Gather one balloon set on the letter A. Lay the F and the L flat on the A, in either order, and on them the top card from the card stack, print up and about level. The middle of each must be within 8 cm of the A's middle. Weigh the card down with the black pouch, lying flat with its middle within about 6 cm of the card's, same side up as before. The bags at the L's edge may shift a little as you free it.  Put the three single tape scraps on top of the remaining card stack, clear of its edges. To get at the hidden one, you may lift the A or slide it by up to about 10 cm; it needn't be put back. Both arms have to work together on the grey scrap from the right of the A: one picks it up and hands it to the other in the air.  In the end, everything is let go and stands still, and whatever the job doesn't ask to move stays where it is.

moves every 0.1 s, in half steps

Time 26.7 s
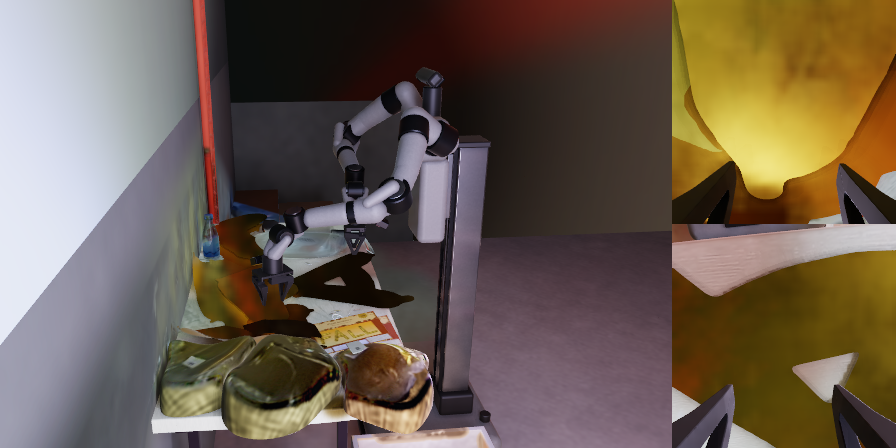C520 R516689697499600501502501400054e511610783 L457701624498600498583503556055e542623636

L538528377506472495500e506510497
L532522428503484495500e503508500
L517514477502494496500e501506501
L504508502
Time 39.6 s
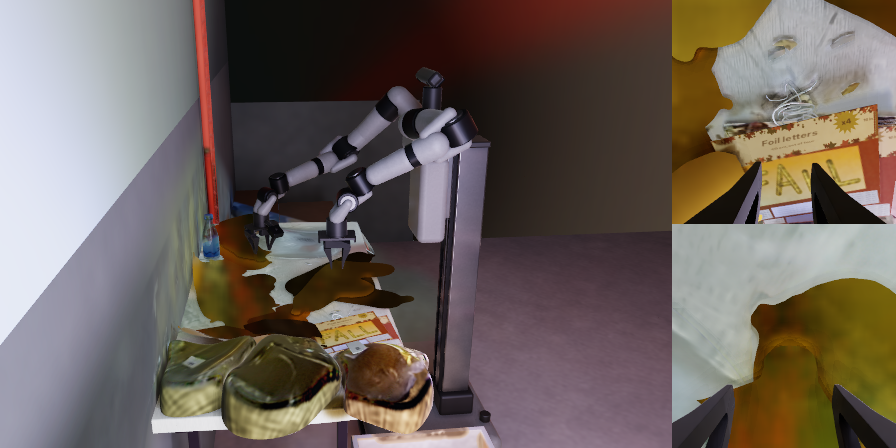C520 R436703729498600499423498436054e510622776 L502673628500600500600500504026e578574622

R497500497
hold
hold
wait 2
R500504500
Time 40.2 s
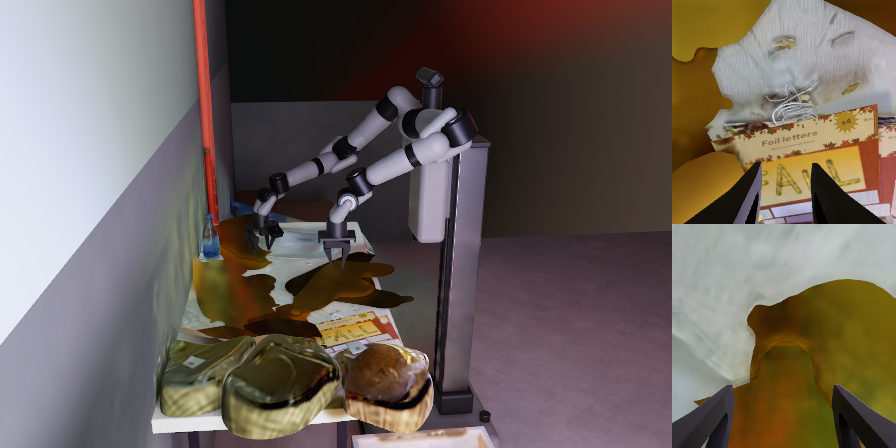C520 R436703729497600499423497436054e510623776 L502673628500600500600500504026e578574622

R500508500
R500508497
R501512499500502500500
R501508501
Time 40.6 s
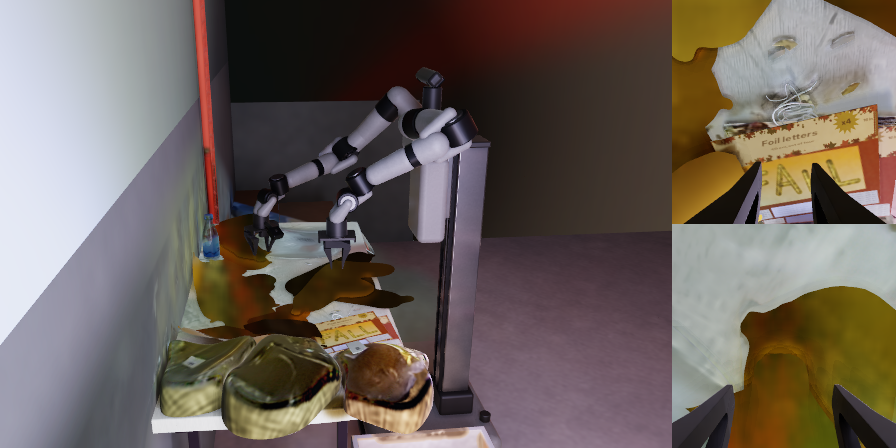C520 R436704727497600498424496435054e510623775 L502673628500600500600500504026e578574622

R501508501
R501508501
R501512501501504499500
R501512501
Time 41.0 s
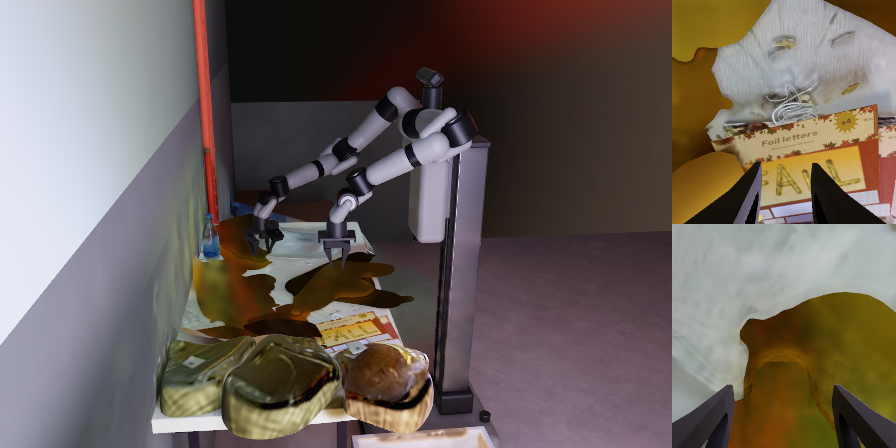C520 R436706727497600498423497436054e510624774 L502673628500600500600500504026e578574622

R501508501
R500508503
R499510501
R501512501
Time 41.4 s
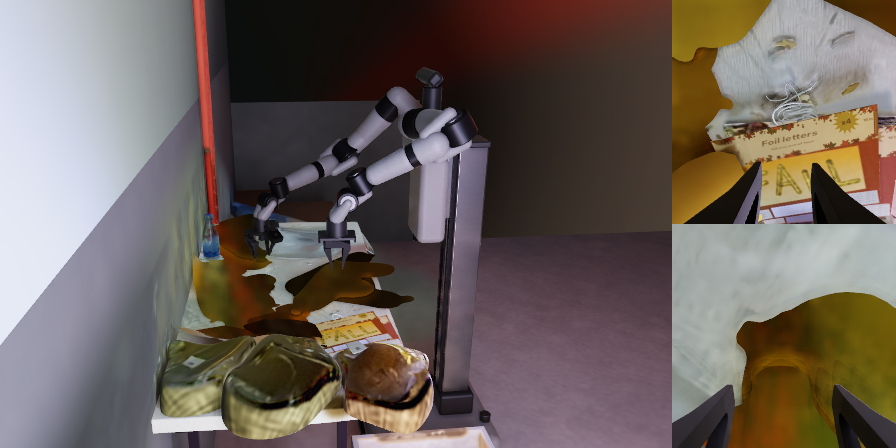C520 R436707727497600498423497437054e510624773 L502673628500600500600500504026e578574622

R503510500
R501506499
R501506501
R500506503
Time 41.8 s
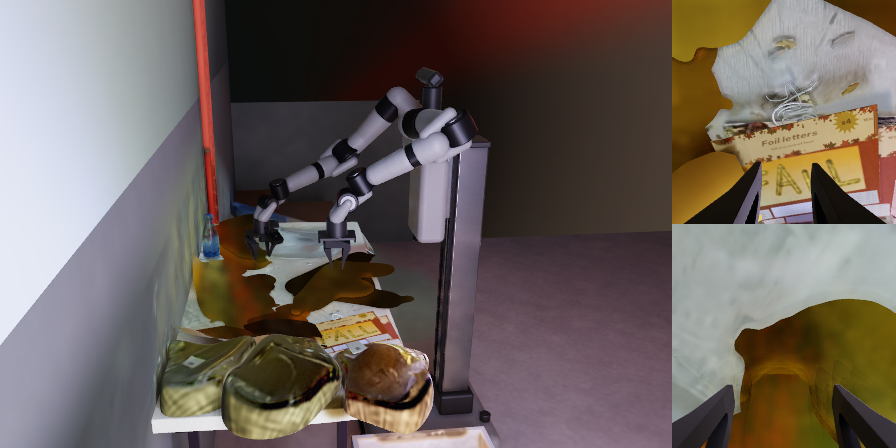C520 R436708727497600498423497437054e510624772 L502673628500600500600500504026e578574622

R500508503
R500508503
R503508500
R503508500
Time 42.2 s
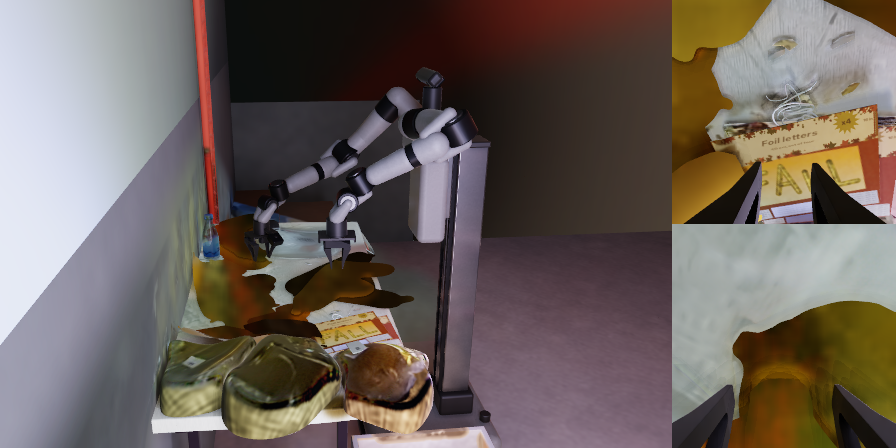C520 R436710727497600498423497437054e510625771 L502673628500600500600500504026e578574622

R501508501
R500508503
R500506503
R501506501
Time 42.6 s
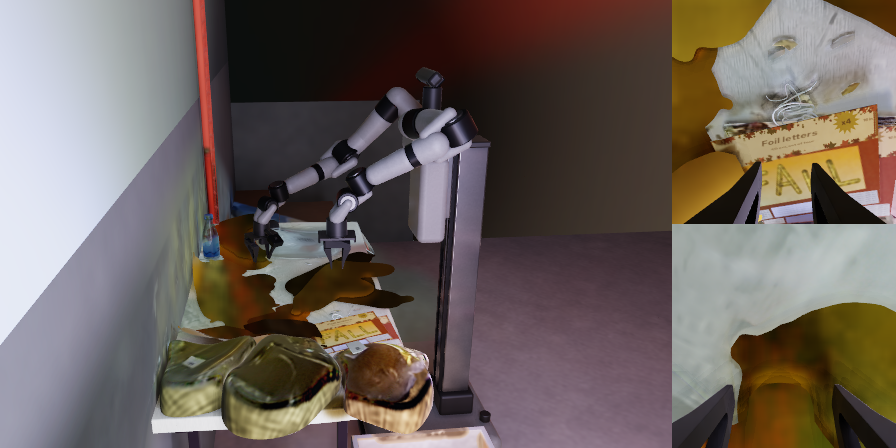C520 R436711727497600498423497437054e510625770 L502673628500600500600500504026e578574622

R501508501
R501508501
R503508503
R500500500
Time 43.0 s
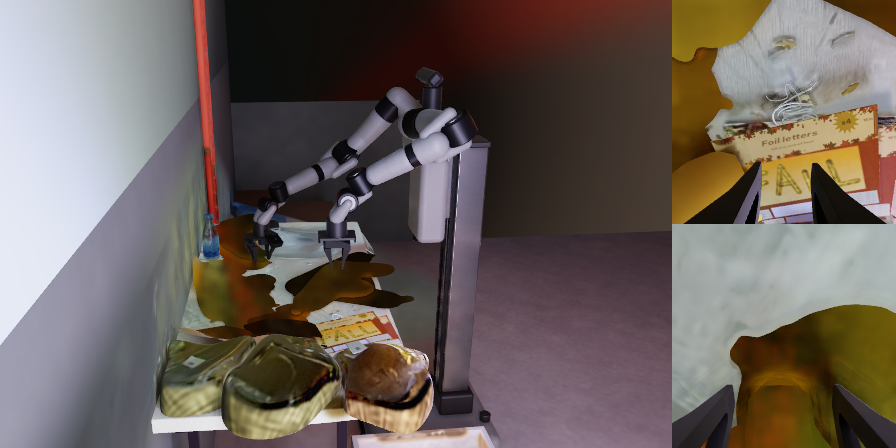C520 R436711727497600498423496437054e510625770 L502673628500600500600500504026e578574622

hold
hold
hold
R501502501
R501504501
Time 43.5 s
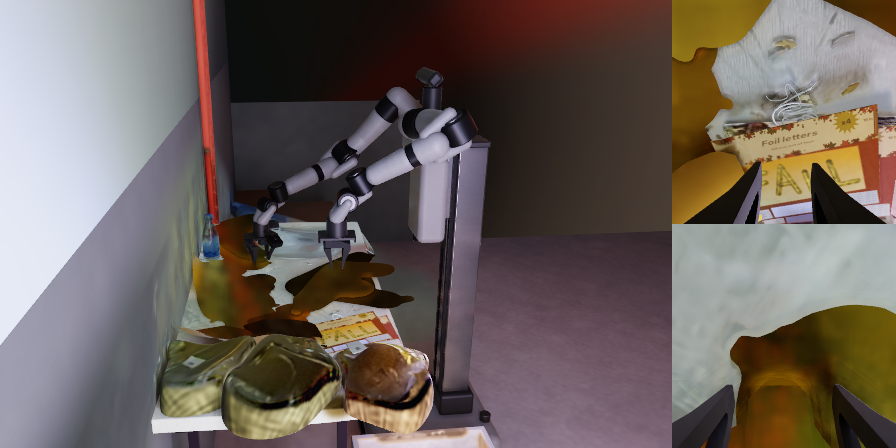C520 R435711726497600498423497437054e509625769 L502673628500600500600500504026e578574622

R503504503
R505502506
R504502504500500500466
R504504504500500500466
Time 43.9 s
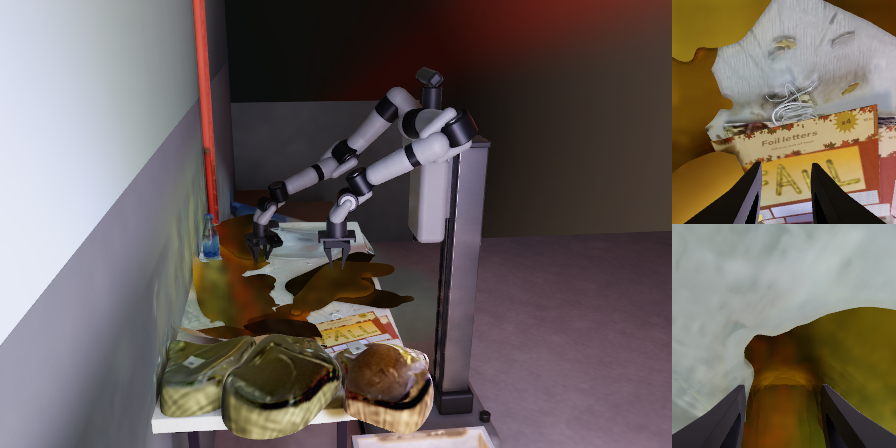C520 R435711727497600498423496436037e510625770 L502673628500600500600500504026e578574622

R505504503500500500479
R505506503499502499487
R505506503499502499487
R503504500499502499487
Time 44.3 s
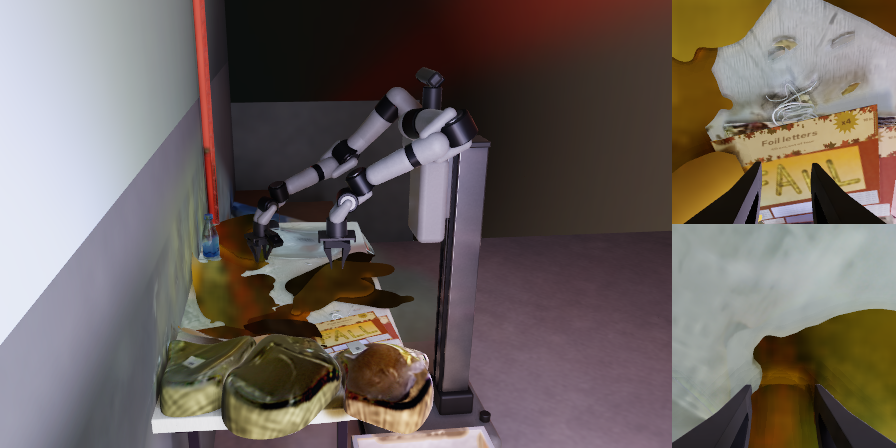C520 R436711727496600498423496436034e510625770 L502673628500600500600500504026e578574622

R503504500
hold
hold
hold
R501490499498500515490
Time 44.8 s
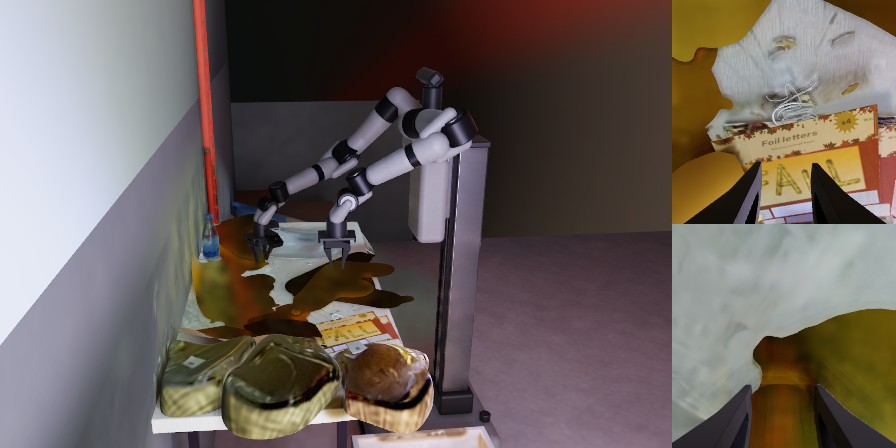C520 R436711726495600498423494437034e510625772 L502673628500600500600500504026e578574622

R503480500494500532490
R497480505495498539490
R481480512497502538490
R479480503498504540490
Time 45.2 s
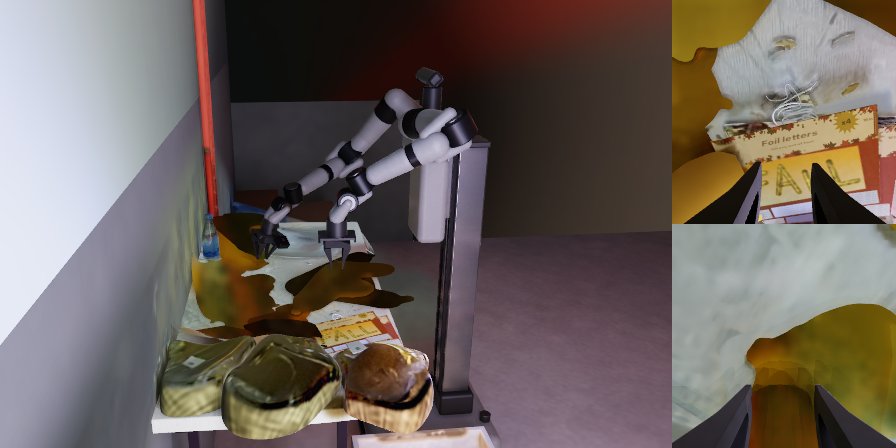C520 R436708726471595493426473439034e515628783 L502673628500600500600500504026e578574622

R480478496496502541490
R475480490497500532490
R470482487499502523490
R467480484500502518490
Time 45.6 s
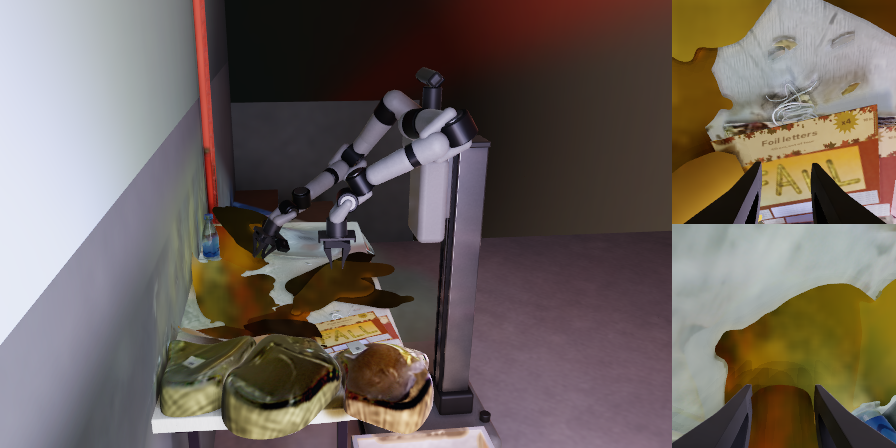C520 R432707725453588493430458441034e517631785 L502673628500600500600500504026e578574622

R470478479499500517490
R471480480498500515490
R474482483499502514490
R477486486499502511490
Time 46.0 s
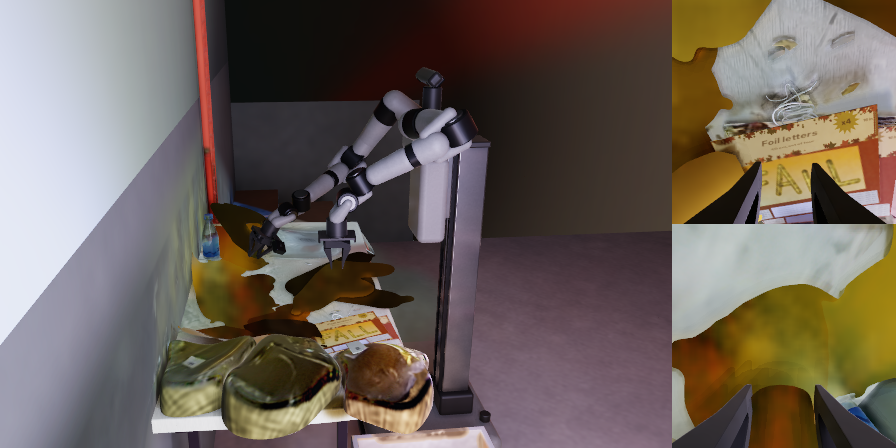C520 R429705722447584492433453443034e517632782 L502673628500600500600500504026e578574622

R475484487498500513490
R475484490498502513490
R478484490499502511490
R485486492501500507490
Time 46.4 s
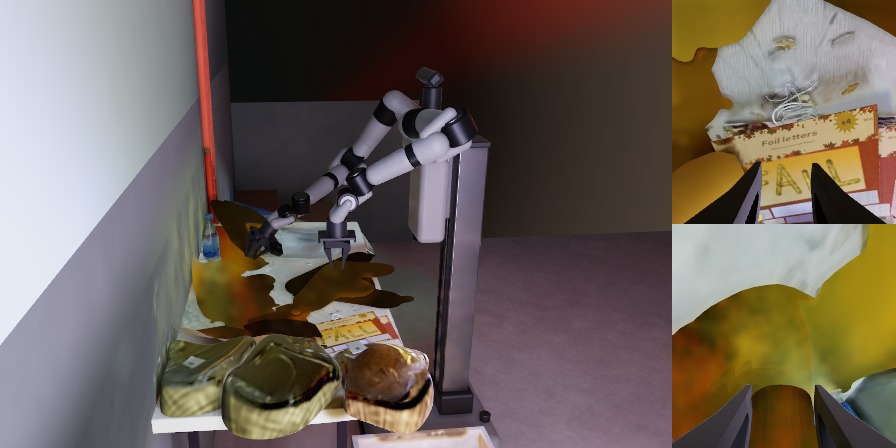C520 R426705720442581492435448444034e517633780 L502673628500600500600500504026e578574622

R488462495
R489440499
R489450499
R489474502
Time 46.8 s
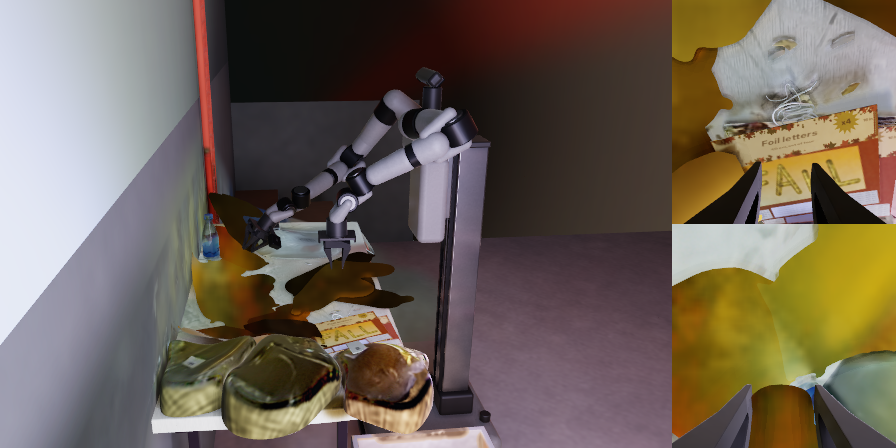C520 R425697718440580491437446444034e516631782 L502673628500600500600500504026e578574622

R496492504
R497496505
R498496504
R498496504
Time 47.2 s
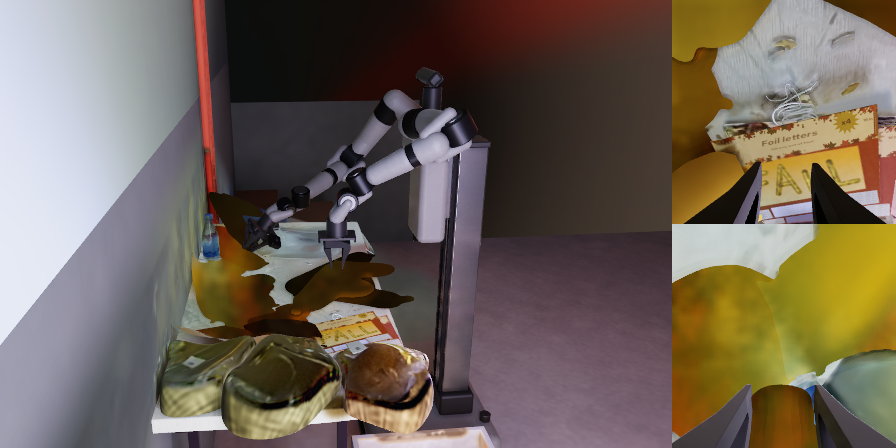C520 R425697719440580491437447444033e516631782 L502673628500600500600500504026e578574622

R497496503
R496496501
R497494500
R499496501
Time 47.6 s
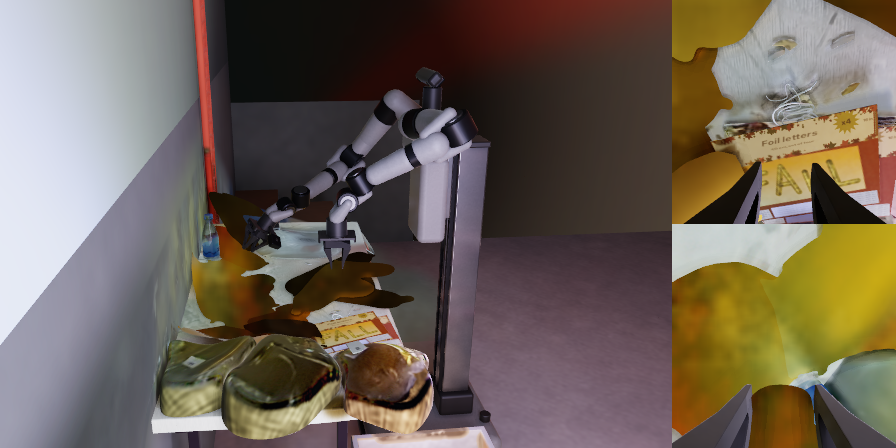C520 R425697719441580492436447444033e516631782 L502673628500600500600500504026e578574622

hold
hold
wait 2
R508460500500502497490
R520422501502502493490
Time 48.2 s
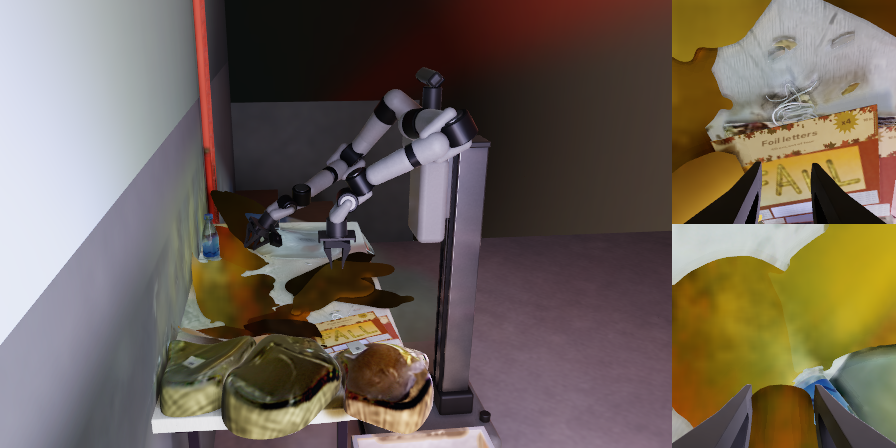C520 R427694720443582494434450444033e516629784 L502673628500600500600500504026e578574622

R532418503502504482490
R545440514505510469490
R556462520506512462490
R557464519508510464490
